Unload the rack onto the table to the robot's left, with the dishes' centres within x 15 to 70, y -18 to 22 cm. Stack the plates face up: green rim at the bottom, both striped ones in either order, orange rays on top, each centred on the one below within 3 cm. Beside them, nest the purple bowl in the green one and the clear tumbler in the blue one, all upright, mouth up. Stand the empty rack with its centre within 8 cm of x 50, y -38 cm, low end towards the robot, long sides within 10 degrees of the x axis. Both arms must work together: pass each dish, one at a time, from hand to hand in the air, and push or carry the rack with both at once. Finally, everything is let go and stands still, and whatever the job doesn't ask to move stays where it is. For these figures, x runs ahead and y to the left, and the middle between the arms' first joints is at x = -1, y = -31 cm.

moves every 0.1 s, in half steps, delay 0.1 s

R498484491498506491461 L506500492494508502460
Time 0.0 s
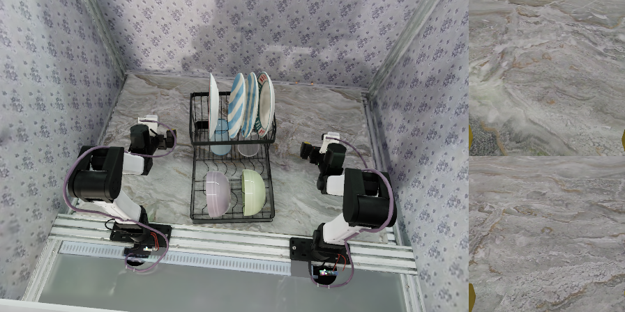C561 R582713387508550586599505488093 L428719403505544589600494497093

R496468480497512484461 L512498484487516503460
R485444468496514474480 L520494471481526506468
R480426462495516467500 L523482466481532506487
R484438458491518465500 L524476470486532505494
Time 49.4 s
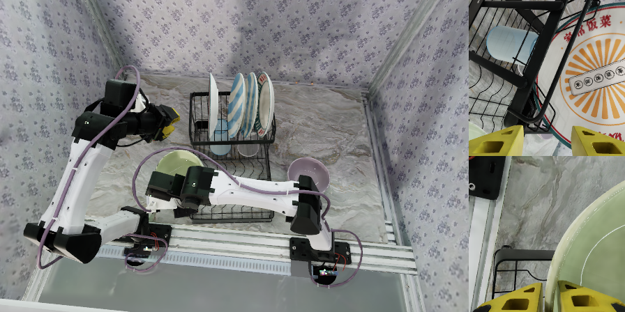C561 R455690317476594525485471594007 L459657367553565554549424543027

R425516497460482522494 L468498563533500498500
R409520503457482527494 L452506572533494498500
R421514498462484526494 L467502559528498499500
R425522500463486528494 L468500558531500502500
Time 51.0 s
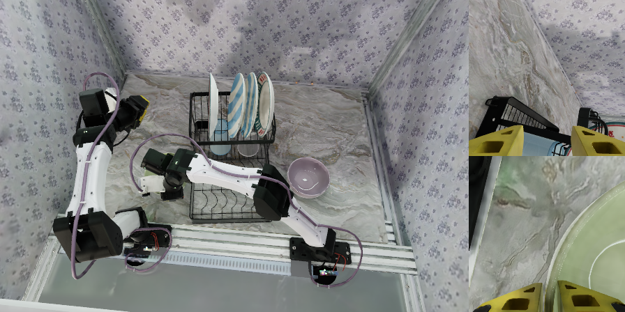C561 R441710327470595501481493598007 L432667390537546581545415527027

R457488476482492524494 L486512526514502506500
R457486476482492524494 L487512525512502505500
R459486478483492523494 L486514523512502505500
R466488480483492520494 L486514523511502506500
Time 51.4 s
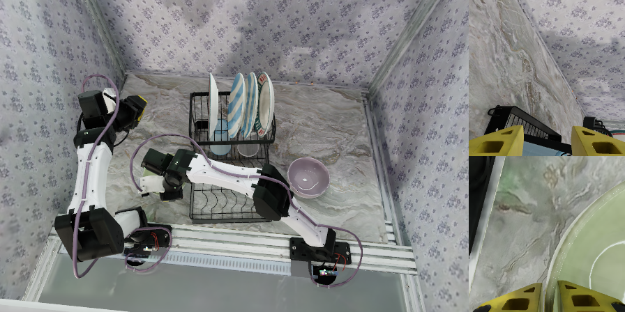C561 R439709327467594499480494598007 L430668392535544583545415526027

R473490481486494518494 L492510521510504505500
R480492483488494513494 L495508518510504505500
R487494485491496508494 L498506515508506503500
R491488490494496505494 L499508514507504505500
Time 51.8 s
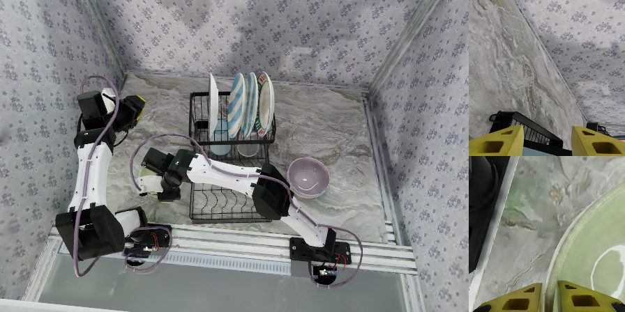C561 R437709325461592494479498598007 L429669393535542584546414525027

R492490494 L501506513507506505500
R496492498 L501506513505504503500
R497492500 L501506510505504503500
R496492501 L501504507
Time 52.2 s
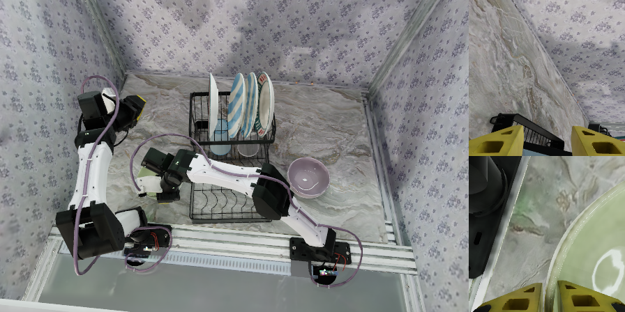C561 R437709324460591492478499597007 L429670394535542584547415523027

R497492503 L501498504
R499494501 L500496503
hold
R504500499
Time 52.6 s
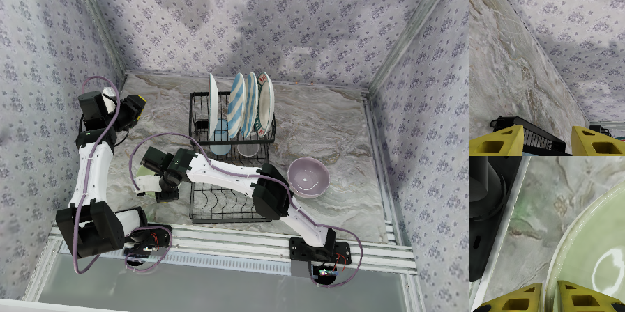C561 R436708325459591492478498597007 L429669394536540584548415521027

R504500499
R504500499
R504502499
R504502499
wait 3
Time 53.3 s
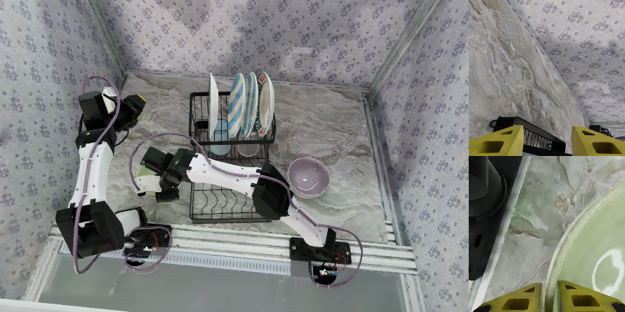C561 R436708324460591492478499597007 L429669394536540584548415521027

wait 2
R500524500
R500550500
R501564501
R500570500
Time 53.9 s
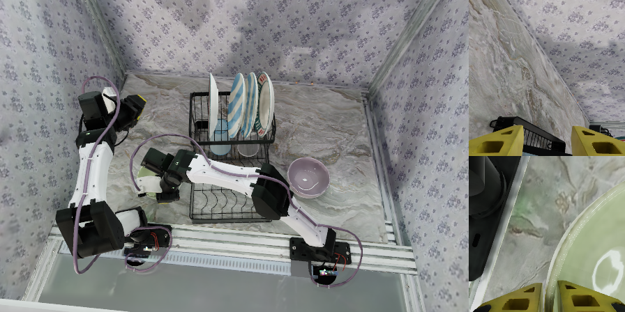C561 R437712324461592491478500597007 L429669394536540584548415521027

R494544502
R488524505504500507494
R488516505504500507494
R493516504
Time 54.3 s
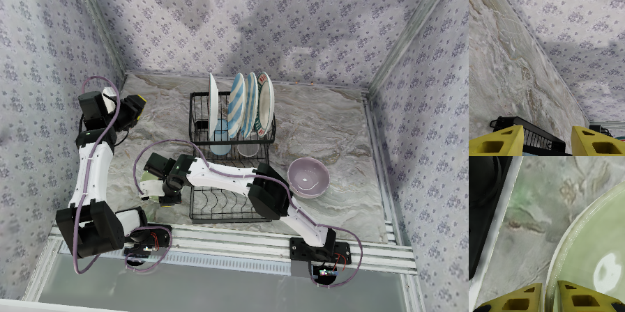C561 R437716324461592491478500597007 L429669394536540584548415521027

R497514503501500501522
R499514501501500501522
R503514500500502500516
R514520495498502494500
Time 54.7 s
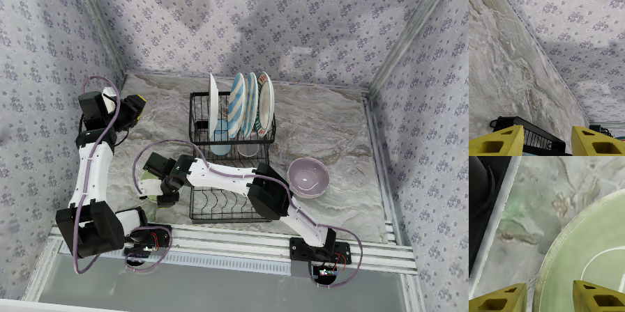C561 R434715325456590493477496597027 L429669394536540584548415521027

R519518494496502490500
R514508495496502493500
R512504495498502494500
R512504495498502494500
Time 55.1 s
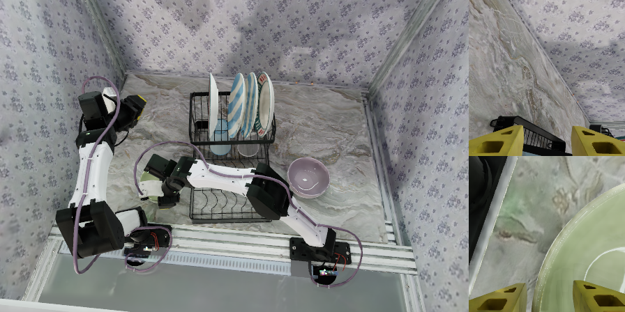C561 R435717325457590493477497597027 L429670394536541584548415521027

R523480498498502494500
R535458501
R564436494493500493515
R588414491491500492515
R600412492488500492508
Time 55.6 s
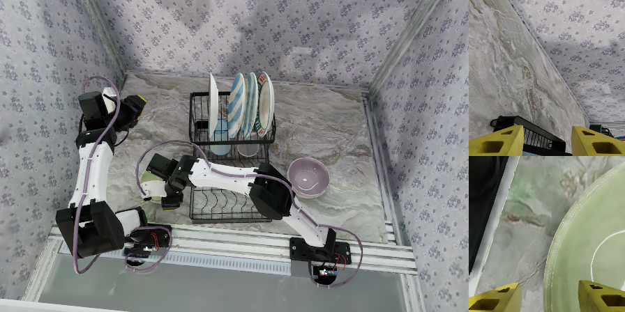C561 R442714324463592492479500598041 L429670394536541584548415521027

R597422489485500495500
R594444483483498493500
R571470480483496493500
R568470483485496495500
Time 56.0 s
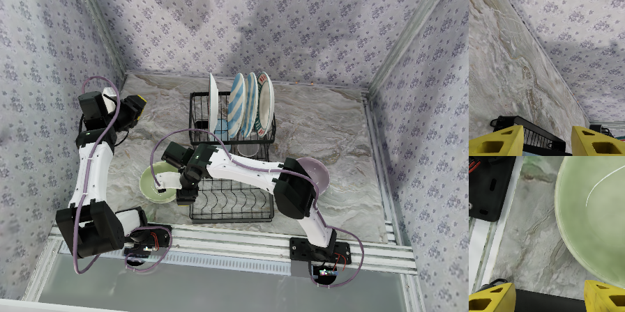C561 R454704325465593490481504598041 L429670394536541584548415521027

R572462484485498498500
R587452487486500499500
R566452490489500502500
R564452488490500504500
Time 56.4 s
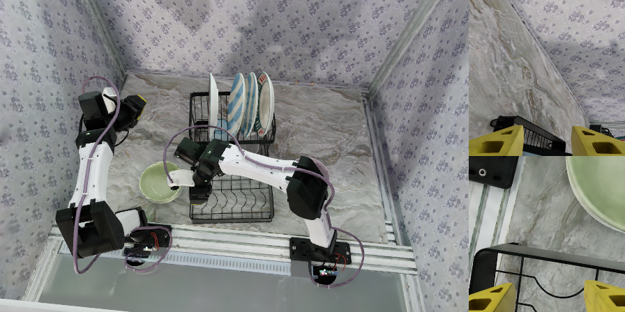C561 R466700326468594486484509598041 L429670394536541584548415521027

R567460488489500502500
R586464488487502501500
R567466491489502502500
R566462490491502505500
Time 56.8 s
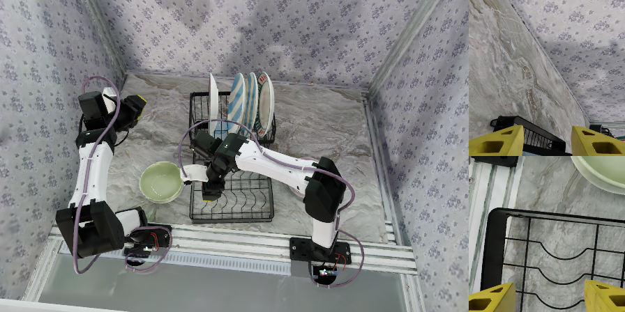C561 R477695327467593486488511599041 L429670394536541584548415521027

R572466487491502505500
R586466488490506504500
R564470488491504505500
R563472487493504507500
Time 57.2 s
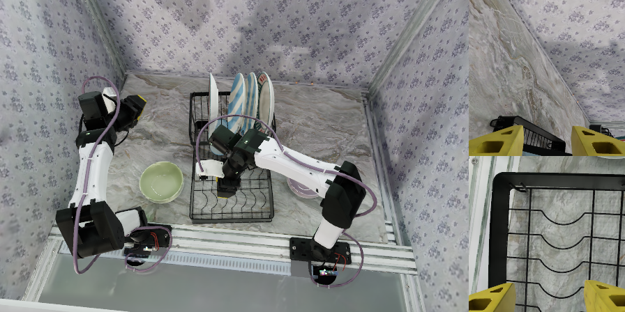C561 R488691329465593487493511599041 L429669394536541584548415521027

R570478486493504507500
R587478489491508505500
R564476488493504507500
R563480484494504508500
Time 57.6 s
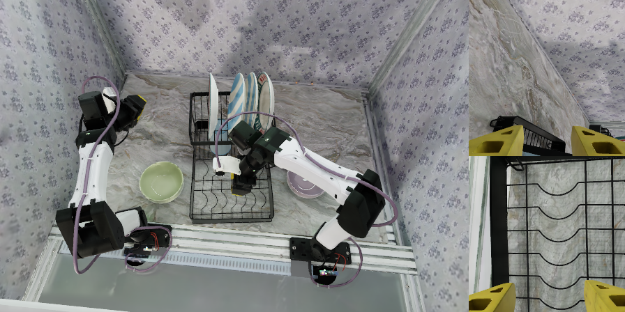C561 R499688330463592490500511599041 L429669394536541584548415521027

R568490480494506508500
R586492482495510507500
R562486485495506507500
R559490482497506508500
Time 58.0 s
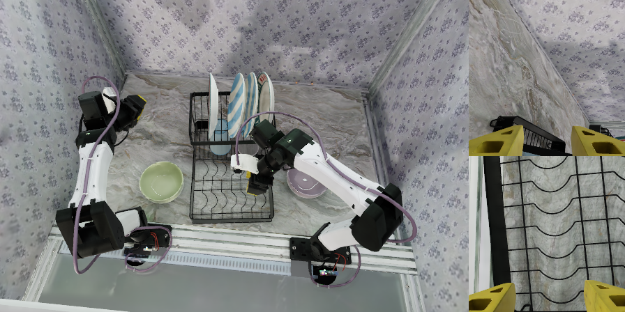C561 R511687330461592494507509599041 L429669394536540584548415521027

R566500481497510508500
R583506482498514507500
R558496484500508508500
R553502482501508507500
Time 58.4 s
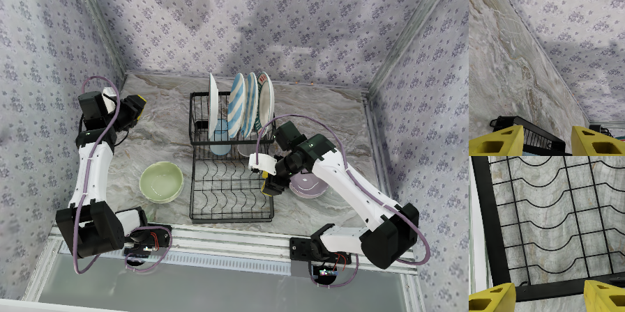C561 R523687331459591501517507598041 L429669394536540584548415521027

R558512481500512506500
R576520483501518507500
R553508485501512507500
R550514485502510506500
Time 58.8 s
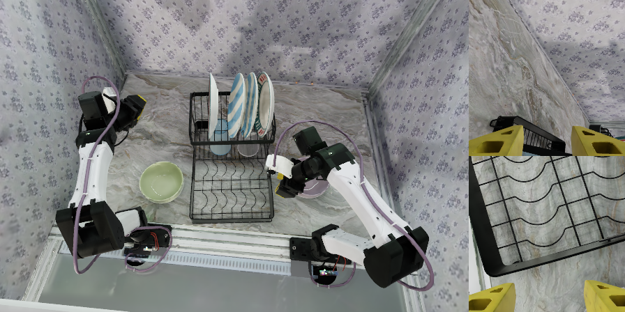C561 R535690331459591509529504596041 L429669394536540584548415521027

R553520485501512504500
R570530486503520503500
R545518487502512506500
R541520485501510504500
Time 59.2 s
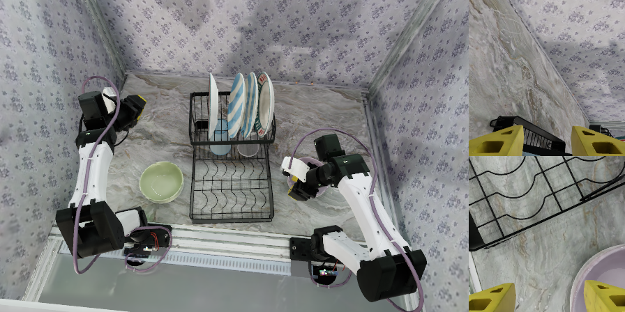C561 R546694332462591517542500591041 L429669394536541584548415521027

R539522487500510503500
R546526489499514501500
R538520488500510503500
R522514489500504503500
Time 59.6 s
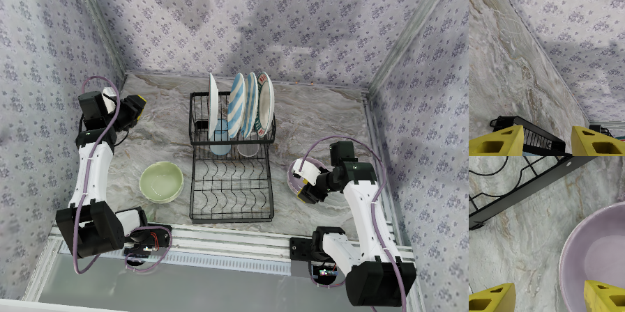C561 R554698332466592522550498586041 L429669394536541584548415521027

R516512488498502504500
R512510489498502504500
R512510489
R508508488497502505500
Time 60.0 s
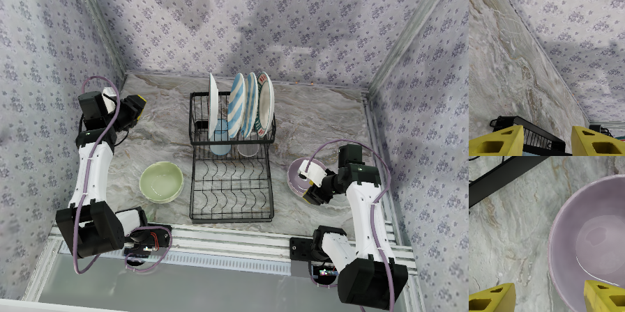C561 R557700332468592523554497584041 L429669394536541584548415521027

R506508489497500505500
R505508490497500505500
R503510489497502505500
R503510489495502507500
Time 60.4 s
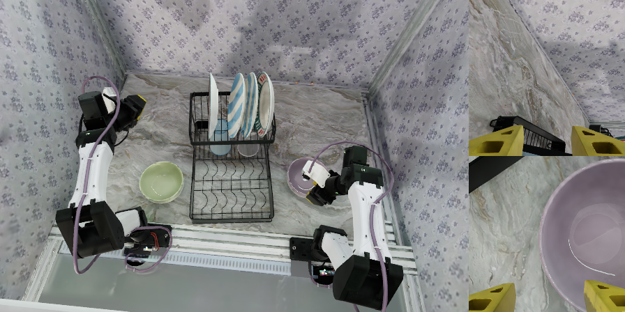C561 R561701333470592524557497582041 L429669394536541584548415521027

R499506490495500507500
R493502493497498505500
R489502491495496507500
R489502491495496507500
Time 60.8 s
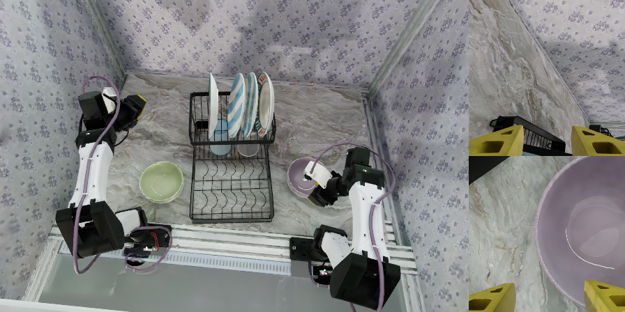C561 R562702333471592525558497582041 L429669394536540584548415521027

R489502491495496507500
R489502491495496507500
R489502491495498507500
R491502492497498505500
R492500494
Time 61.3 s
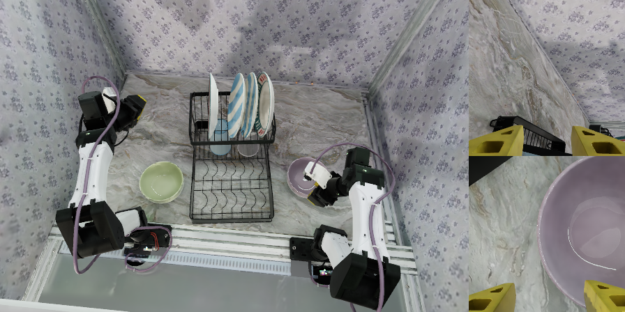C561 R561701332469592524557497582041 L429669394536540584548415521027

R493502495
R496502498
R499502499
hold
